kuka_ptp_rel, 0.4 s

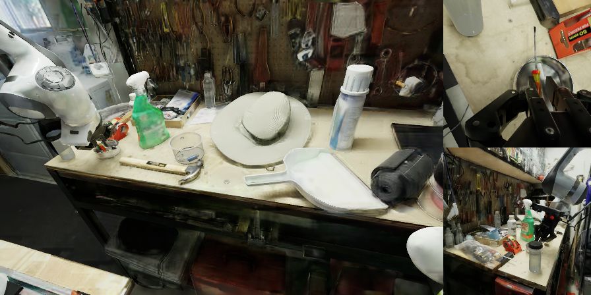R joints 5 -5 -11 -153 73 155 43, 463 -6 46, 39 39 -83, 86 -47 18, 20. Camera -21 -633 450, 77 27 -57, 28 -96 -8

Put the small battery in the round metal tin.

PTP_REL {A1 -11.23, A2 -4.10, A3 -2.79, A4 6.77, A5 -35.07, A6 -18.08, A7 3.34}
GRIP(20.3)
